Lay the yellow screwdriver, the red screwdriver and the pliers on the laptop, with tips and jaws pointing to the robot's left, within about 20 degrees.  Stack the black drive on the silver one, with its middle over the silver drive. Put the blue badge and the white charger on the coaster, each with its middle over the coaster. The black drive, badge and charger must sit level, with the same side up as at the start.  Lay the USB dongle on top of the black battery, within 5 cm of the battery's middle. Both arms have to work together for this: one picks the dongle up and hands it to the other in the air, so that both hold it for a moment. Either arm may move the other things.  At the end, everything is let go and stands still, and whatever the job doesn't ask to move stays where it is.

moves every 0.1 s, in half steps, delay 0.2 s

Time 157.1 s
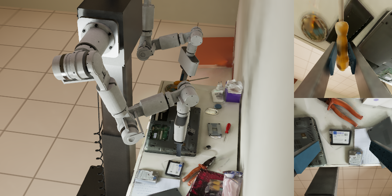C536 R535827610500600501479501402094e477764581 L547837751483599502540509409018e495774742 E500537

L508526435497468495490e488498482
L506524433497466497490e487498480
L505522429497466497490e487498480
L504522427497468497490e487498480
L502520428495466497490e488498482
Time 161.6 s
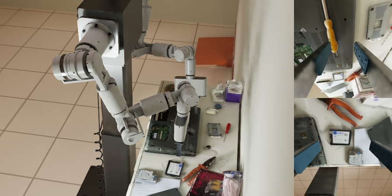C536 R535827610500600501479501402094e477764581 L554841692505596474597488477041e492775742 E500537

L554514502498502492500e519496485
L598524507498504484500e534492476
L625530511500504480500e550486466
L638532510497504478500e558480458
L632530505495506479500e559476454
L613526499496508480500e557472454
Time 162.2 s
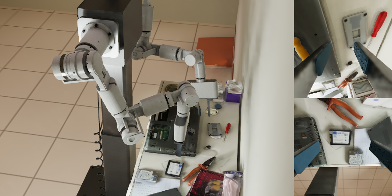C536 R535827610500600501479501402094e477764581 L580849695517594472593475472041e500772736 E500537

L590520490496506482500e549472460
L562514484495506487500e538476469
L534508486496504493500e522484481
L513500493e509494494
hold
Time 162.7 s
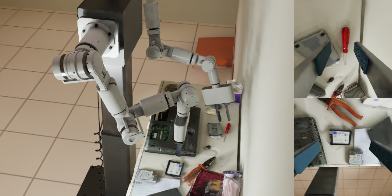C536 R535827610500600501479501402094e477764581 L601855693528590468586461467041e511767728 E500537

hold
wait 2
L504506501500500502493
L508514500501498504493
L510514500501498504500
L510514500501498504500e527498531
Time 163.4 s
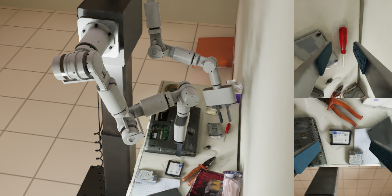C536 R535827610500600501479501402094e477764581 L602856692527591468587463467036e514766728 E500537

L506508501e520502536
L502510502
L503512497
L503510497
L503508497e515498519
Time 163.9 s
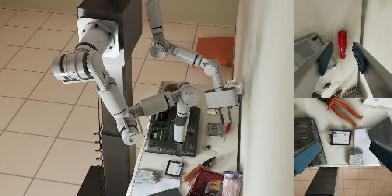C536 R535827610500600501479501402094e477764581 L603860692526591469588464468036e519766732 E500537

L503508495e515500523
L502508500
L502506498
L502506498
L502504498500500500492
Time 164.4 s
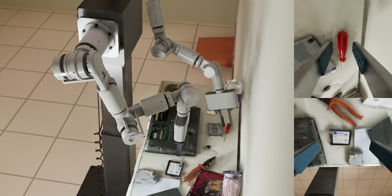C536 R535827610500600501479501402094e477764581 L604862691526591469588464468036e521765735 E500537

L502504498500500500492e512498518
L502504498e513498522
L500504502
L502502500
L502502498
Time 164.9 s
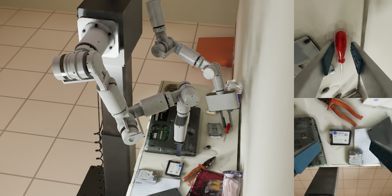C536 R535827610500600501479501402094e477764581 L605863691526591469588464468029e523765737 E500537

hold
L500502500
L502504500e511496514
Le512496516
L500502500
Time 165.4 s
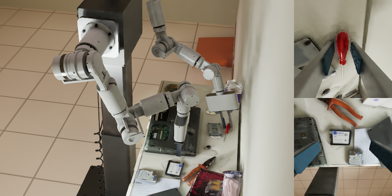C536 R535827610500600501479501402094e477764581 L605864690526591468588464468029e524765738 E500537

L500502500
hold
hold
hold
hold
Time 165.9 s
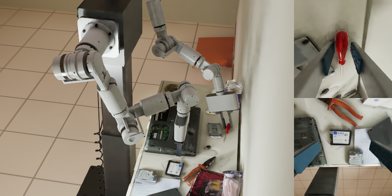C536 R536827610500600501479501402094e477764581 L605864690526591468588464469029e525764739 E500537

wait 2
L500498500500500500472
L500498500500500500472
L500500500500500500480
L500500500500500500480
L500500500500500500480
L500460500
L500418498
L476426503505516493490
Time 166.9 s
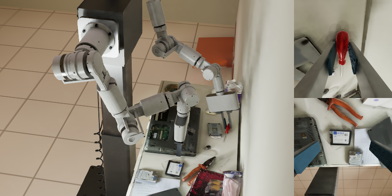C536 R536827610500600501479501402094e477764581 L605861690526591468588464469021e523765741 E500537

L455442508508530488490e454526551
L467472507503518495490e476514538
L489498505
hold
hold
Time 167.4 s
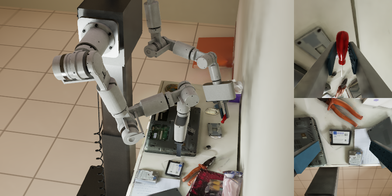C536 R536827610500600501479501402094e477764581 L599848692526591468581461456021e516769747 E500537

hold
L500496500502502498490e500500500
L497492503505512497490e501500504
L490486508509524496490e506498509
L484478512513534495490e508498517
L479472515517544492490e509496521
L473470516519552492490e509496523
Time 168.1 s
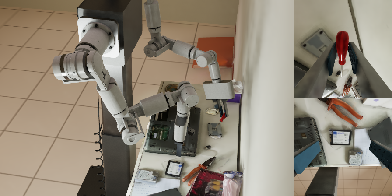C536 R536827610500600501479501402094e477764581 L597845693524592469571462440021e517769749 E500537

L467468520521558493490e511496524
L462466523521560493490e512494526
L459466526519562494490e508496529
L455468528520564496490e510494528
L456470530520560496490e510494526
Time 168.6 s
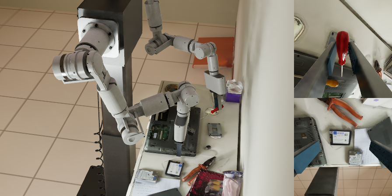C536 R536827610500600501479501402094e477764581 L588836698515596476523473406021e520768755 E500537

L457472530518556496490e508494525
L461476527514550499490e507494521
L467482526512542499490e506494517
L476486520510532500490e505496513
L486492511506518501490e503498505
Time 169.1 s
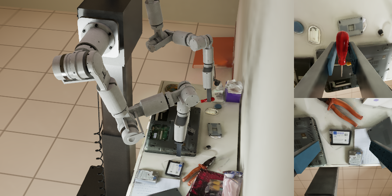C536 R536827610500600501479501402094e477764581 L577829706508599485472488405021e522767761 E500537

L495496503e500500502
hold
hold
hold
hold
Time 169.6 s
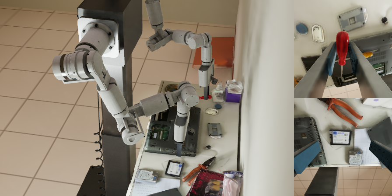C536 R536827610500600501479501402094e477764581 L575828707506599488464491407021e523766762 E500537

L500502498500502500490e500500500
L494510493502512500490e501500496
L485520489506526501490e504500489
L478528484511538502490e508498482
L475532479513546501490e509498475
L472536477513554503490e510498473
L471538480515560503490e512496471
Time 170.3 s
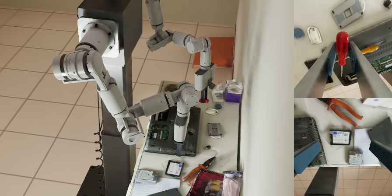C536 R536827610500600501479501402094e477764581 L570834704502600494439496420021e524766759 E500537

L474538483515562503490e510496469
L474538485515564503490e511496469
L477534489517564502490e511494469
L480530492517562502490e509494467
L487526495515556503490e508494470
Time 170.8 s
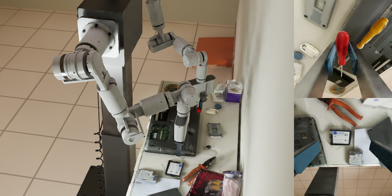C536 R536827610500600501479501402094e477764581 L563844700500600509405502470021e527765751 E500537

L489522498513548503490e508494474
L493516497511540504490e507494478
L498510498509530502490e506496480
L500506500506518501490e504498489
L498502500502506502490e501498496
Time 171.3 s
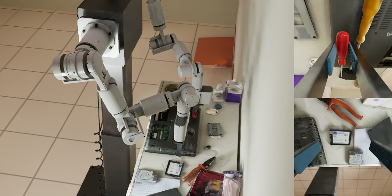C536 R536827610500600501479501402094e477764581 L560849700503598520401500513021e528764745 E500537

hold
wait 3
L502512498
L502524500
L502526500e470514484
L500518500e464516484
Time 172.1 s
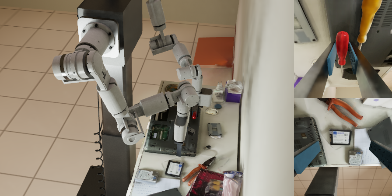C536 R536827610500600501479501402094e477764581 L560852700503598521401500516021e528764743 E500537

L495514497
L498516498
L500510500500500498514
L500502500500500498512e489504496
L500500500500500500507e491504496
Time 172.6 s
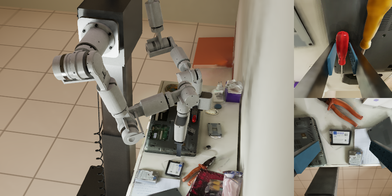C536 R536827610500600501479501402094e477764581 L560856699504598521401500516024e524766740 E500537

hold
hold
hold
L500458500
L500418500
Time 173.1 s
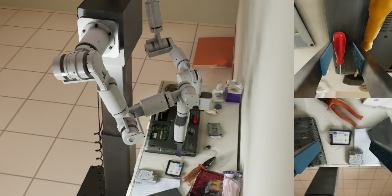C536 R536827610500600501479501402094e477764581 L561856699504598520401501516033e524766741 E500537

L516424515497498507526
L530440534493494516526
L519468522496494509515e515492511
L505492505e495502497
hold
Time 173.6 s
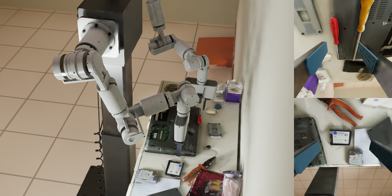C536 R536827610500600501479501402094e477764581 L565840704497598518401495513058e527765744 E500537

hold
hold
hold
hold
L509510502496498499468
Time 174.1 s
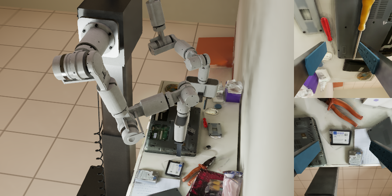C536 R536827610500600501479501402094e477764581 L564840703497598518401495513058e527765744 E500537

L515518503491496498468
L517520504489494498479
L518520506489494498492
L513516505491496498500
L513516505491496498500
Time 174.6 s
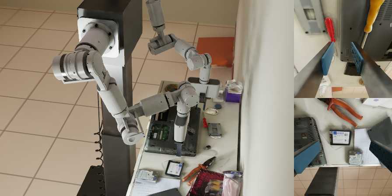C536 R536827610500600501479501402094e477764581 L568844704498599511401497510029e526765747 E500537

L515518505492494500500
L513516505494494499500
L513514503493496497500
L511514502493498497500
L509512504494498499500
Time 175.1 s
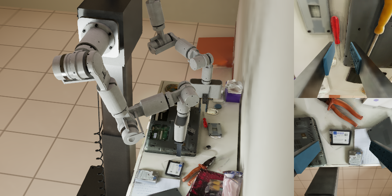C536 R536827610500600501479501402094e477764581 L572848705500600503400499506027e526766751 E500537

L509508502
L506508501
L503512503
L503510503
L502508502
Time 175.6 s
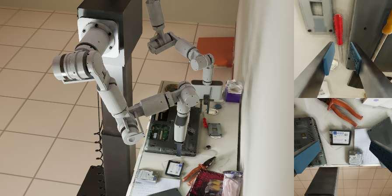C536 R536827610500600501479501402094e477764581 L573852706500600501400500505027e525766753 E500537

L504508499
L502508500
L502506502
L502506502
L502506500
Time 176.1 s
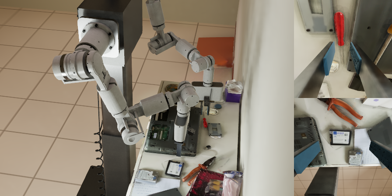C536 R536827610500600501479501402094e477764581 L574854707500600501400500505027e526766752 E500537

L502504500
L502504500
L502504500
L500504502
L502504502
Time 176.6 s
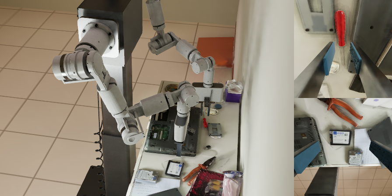C536 R536827610500600501479501402094e477764581 L575855707500600501400500505027e526766752 E500537

L502504500
L502504500
L502504500
L502504500
L500504502
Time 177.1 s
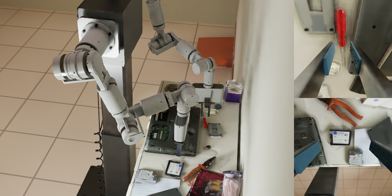C536 R536827610500600501479501402094e477764581 L575857707500600501400500505027e526766752 E500537

hold
hold
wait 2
L502502500500498498500
L500504500
L500504500500498500500
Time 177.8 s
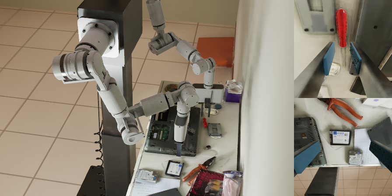C536 R536827610500600501479501402094e477764581 L575857707500600500400500505027e526765752 E500537

L502504500
L502506500500496500500
L502506498
hold
L500502500
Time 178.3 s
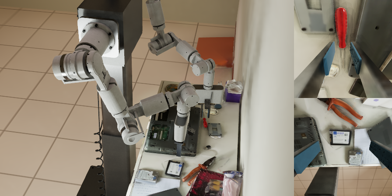C536 R536827610500600501479501402094e477764581 L575859707500600501400499503027e526766751 E500537

L500504500
L500506500
L500504500
L500504500
L502504500
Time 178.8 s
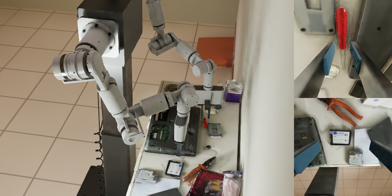C536 R536827610500600501479501402094e477764581 L575860707500600500400500502027e526766751 E500537

L502504500
L500504500
L500504500
L500506500
L500506500
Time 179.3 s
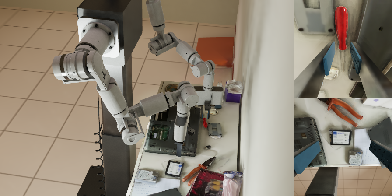C536 R536827610500600501479501402094e477764581 L575861707500600501400500502027e526766751 E500537

hold
L500504500
L502506500
L502506500
hold
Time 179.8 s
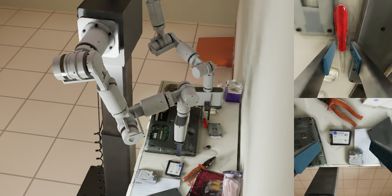C536 R536827610500600501479501402094e477764581 L575862707500600501400500502027e526766750 E500537

L500504500
L500504500
L500504500
L500506500
L502506500
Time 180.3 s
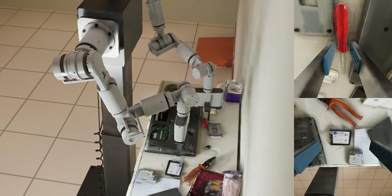C536 R536827610500600501479501402094e477764581 L575863707500600501400500502027e526766750 E500537

L502504500
L500504500
L500504500
L500506500
hold
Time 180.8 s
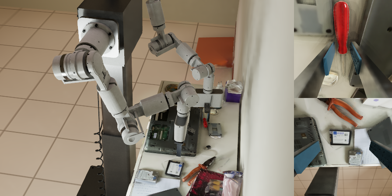C536 R536827610500600501479501402094e477764581 L575865707500600501400500502027e526765749 E500537

L502502500
L502504500
hold
hold
hold
